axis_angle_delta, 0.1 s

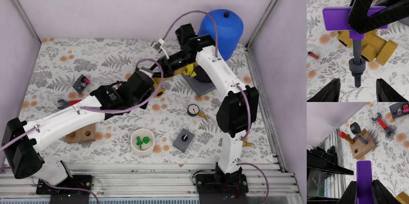R 349 -16 267, -15 87 -46, 79 -17 -59, 14. L 294 14 237, 68 -25 -69, -39 -92 -6, 39. Camera -161 4 956, 49 -4 -87, -1 -100 4

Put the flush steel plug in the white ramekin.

right rotation: -0.15 0.88 -0.45 0.1; gripper: 0.0
left position: 1.2 -0.7 0.1; rotation: -0.93 -0.21 -0.30 1.6; gripper: 4.0
